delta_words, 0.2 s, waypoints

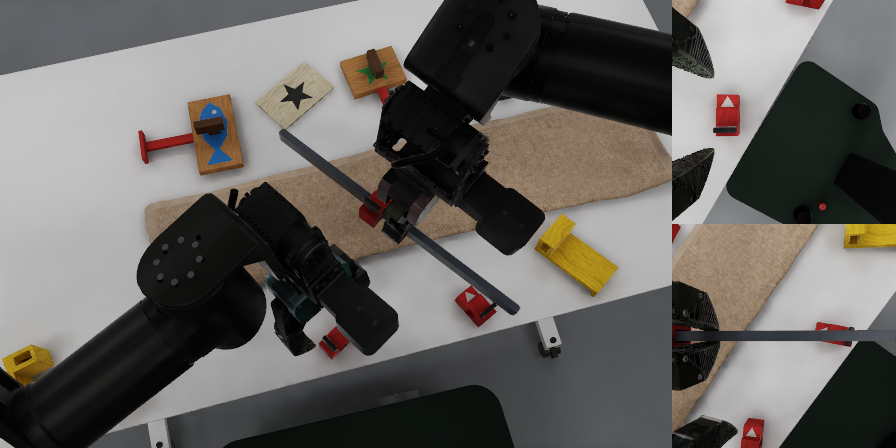R 89 741 267, 0 100 -1, -64 -1 -77, 10. L -5 791 148, 18 97 -18, -71 0 -70, 70. Camera 856, 0 94 34, 100 0 0

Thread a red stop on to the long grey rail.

R right 4 up 8 away 12 ccw 17 close 10 L near 1 ccw 1 close 1
